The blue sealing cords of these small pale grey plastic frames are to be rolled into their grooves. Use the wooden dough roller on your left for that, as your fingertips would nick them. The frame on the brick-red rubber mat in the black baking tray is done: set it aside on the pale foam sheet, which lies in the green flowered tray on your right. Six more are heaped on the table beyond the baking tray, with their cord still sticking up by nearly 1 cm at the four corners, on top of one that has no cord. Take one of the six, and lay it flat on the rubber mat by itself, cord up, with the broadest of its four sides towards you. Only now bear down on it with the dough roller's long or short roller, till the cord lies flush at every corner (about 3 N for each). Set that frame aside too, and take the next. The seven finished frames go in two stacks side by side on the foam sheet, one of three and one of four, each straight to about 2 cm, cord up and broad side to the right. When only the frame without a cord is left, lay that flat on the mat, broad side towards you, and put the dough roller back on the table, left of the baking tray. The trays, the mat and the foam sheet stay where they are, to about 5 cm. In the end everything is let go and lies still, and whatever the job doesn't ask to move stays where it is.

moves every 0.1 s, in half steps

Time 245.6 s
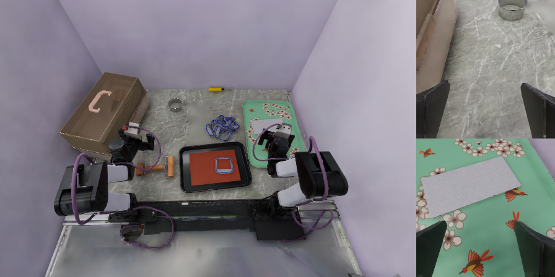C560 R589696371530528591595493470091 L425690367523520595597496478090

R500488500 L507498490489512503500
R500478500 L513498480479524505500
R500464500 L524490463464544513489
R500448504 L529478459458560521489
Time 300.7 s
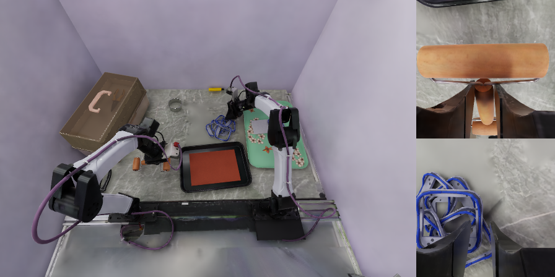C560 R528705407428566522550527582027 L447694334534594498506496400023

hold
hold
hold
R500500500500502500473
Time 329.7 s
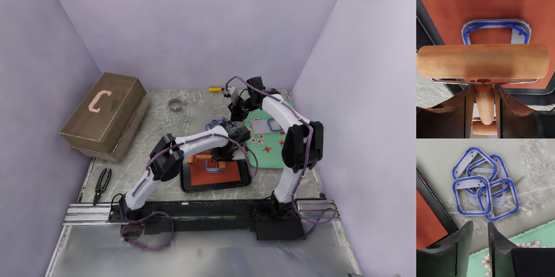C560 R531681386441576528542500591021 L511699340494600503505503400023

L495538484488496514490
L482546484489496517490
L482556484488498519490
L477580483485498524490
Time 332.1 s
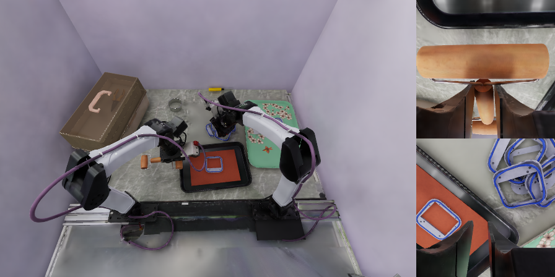C560 R515687365468590529569502573022 L457689334516599501515499401023

R454566394455594461505 L383538500499518459490
R449570394452594463505 L413536497498520465490
R446566388450594467500 L442534494498522470490
R451558395452586470500 L481532490496524478490
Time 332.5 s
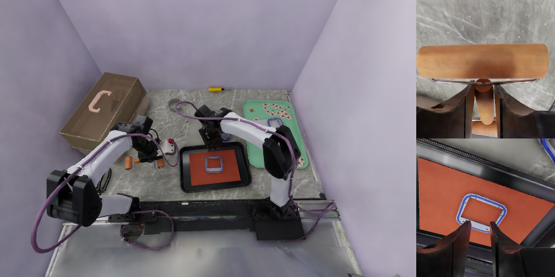C560 R506697348490598515592504540027 L440690335529596504514500401023

R457552401455580474500 L503528486495522484490
R475548431466560480500 L513526484492516489490
R487544452473544486500 L513524484491510491490
R496532473483526489500 L511526483490506493490
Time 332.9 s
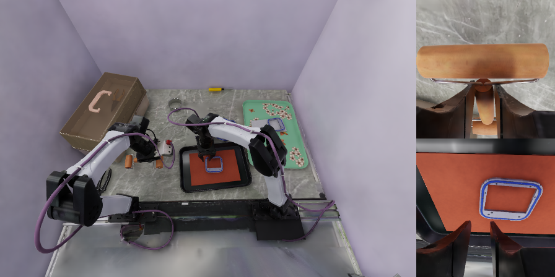C560 R501703339498600503599502515027 L440691335532595503508501400023

R497524480489514492500 L508526484490506493490
R501520485491508491500 L507524486492504494490
R503520486491504491500 L504518493494502495490
R505520487491502491500 L503512499
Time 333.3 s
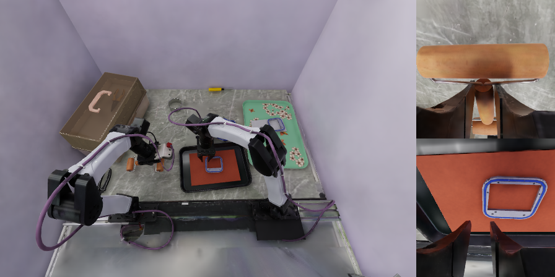C560 R500703339498600501600502508027 L441693333535594498505496400023

R505520487491500491500 L500506504
R506518489491500491500 L500502504
R503510490495498493500
R498498495
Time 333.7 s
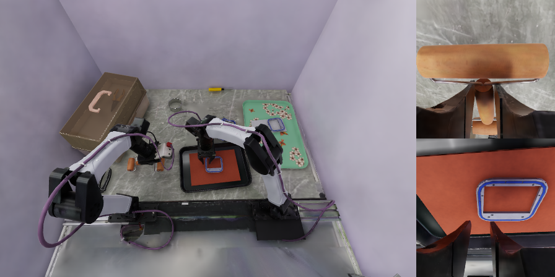C560 R502707337502600497600498507027 L441694333536593498505496400023

R496490500
R496490503
R498494504
R501496503
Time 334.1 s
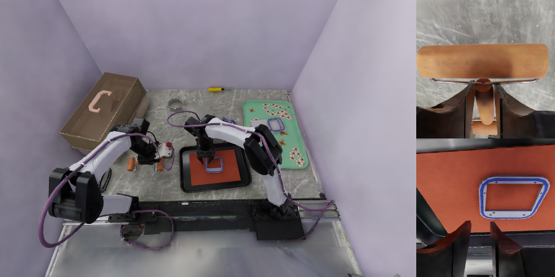C560 R501706337502600497600498508027 L441694333536593499506496400023

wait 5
R502510505
R503520508
R503520508
R501530507
R503536506
R506538505
R510544503
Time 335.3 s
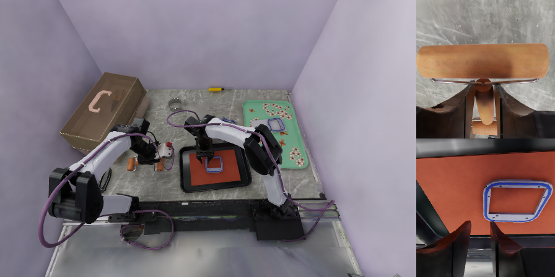C560 R500706338500600499600500508027 L441694333536593498506496400023

R512548502
R514548503496500495500
R514546503496500495500
R514544503
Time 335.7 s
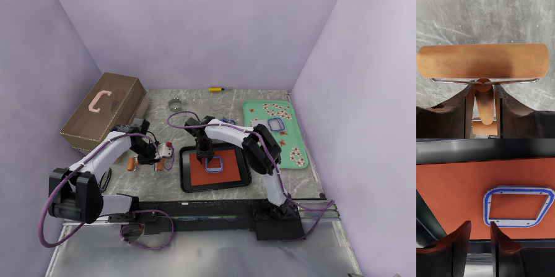C560 R500709338500600499600500508027 L441694333536593498506496400023

R514540503
R515540501496498495500
R516538499496498495500
R515534497496498495500
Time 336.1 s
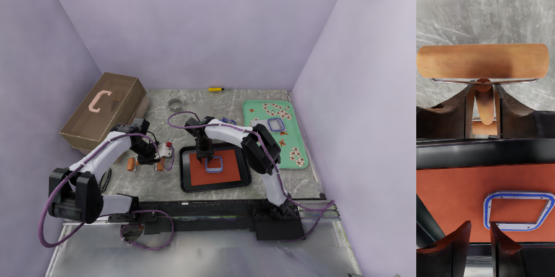C560 R500710339500600499600500508027 L441694333536593498506496400023

R515532497496500495500
R514532498496500495500
R514532498496500495500
R513528498496500495500
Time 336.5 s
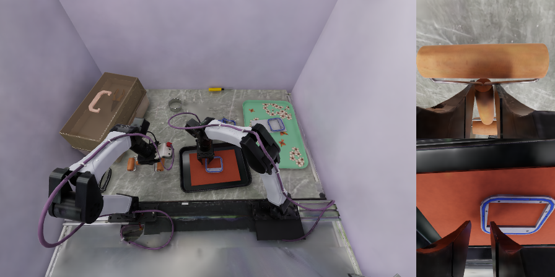C560 R501712339501600498600499508027 L441694333536593498506496400023

R508518497
R503504499
hold
R497496501
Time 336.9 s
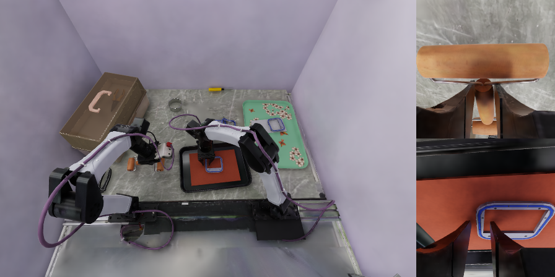C560 R502714339502600497600498508027 L441694333536593498506496400023

hold
hold
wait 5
R497496501502500501473
R497496501502500501473
